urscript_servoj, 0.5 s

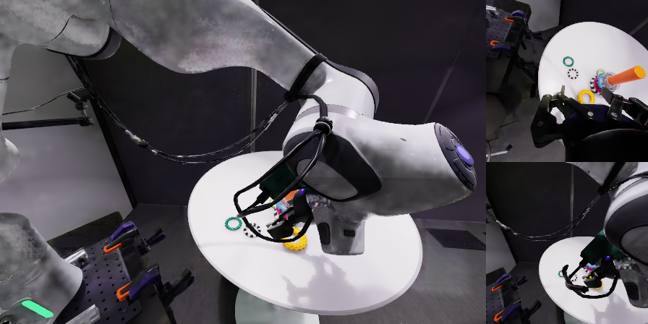R joints -24 33 -25 -98 45 97 18, 494 -308 173, 14 62 -77, 98 3 20, 88. Camera 196 -489 514, 60 64 -48, 73 -69 -1
servoj([-0.4207, 0.5751, -0.4391, -1.7095, 0.7803, 1.7006, 0.3186])
rq_move(0)

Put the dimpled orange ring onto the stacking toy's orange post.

servoj([-0.4877, 0.7491, -0.4323, -1.6262, 1.0217, 1.7816, 0.5959])
